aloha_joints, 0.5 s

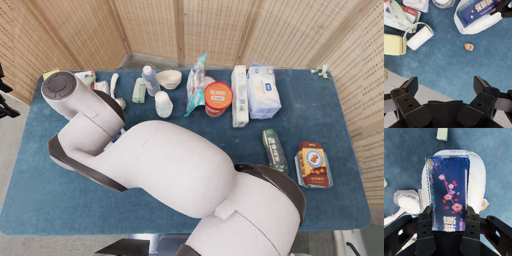R joints 31 43 23 -84 -17 135 128, 495 332 147, 9 19 -98, -91 42 0, 41. L joints 15 5 14 -114 -1 118 42, 501 526 294, 0 0 -100, -84 -54 0, 85. Camera 253 -11 839, 34 1 -94, 6 -100 1
[0.264, 0.079, 0.249, -1.981, -0.023, 2.057, 0.732, 1.00, 0.539, 0.751, 0.408, -1.473, -0.301, 2.360, 2.227, 0.49]

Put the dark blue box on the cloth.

[0.264, 0.079, 0.249, -1.981, -0.023, 2.057, 0.732, 1.00, 0.478, 0.615, 0.436, -1.609, -0.262, 2.364, 2.206, 0.01]
